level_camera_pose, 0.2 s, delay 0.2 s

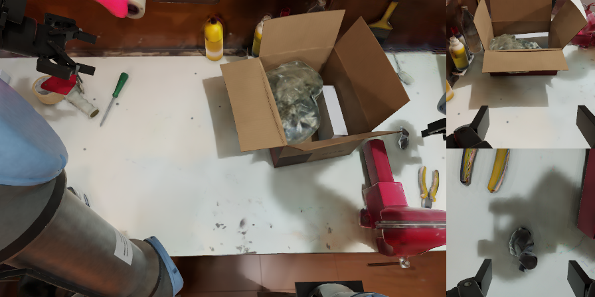R 673 780 429, -20 96 19, -98 -20 2, 75. L -275 488 466, 84 53 14, 16 0 -99, 87. Camera 908, 1 90 44, 100 -2 0
R668695357480596519402480502075 L431622367584553514516500401087

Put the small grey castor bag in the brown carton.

R667709362480596519402480502065 L431622367584553513516500401088
